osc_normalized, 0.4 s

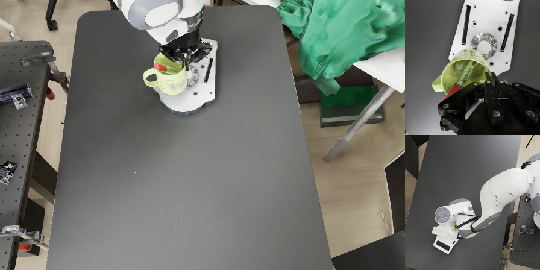R 573 140 138, 0 1 -100, 99 -11 0, 6. Camera 577 -449 910, 3 44 -90, 100 -6 1

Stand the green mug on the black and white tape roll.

[0.206, 0.157, 0.012, -0.006, -0.007, -0.350, 1.00]
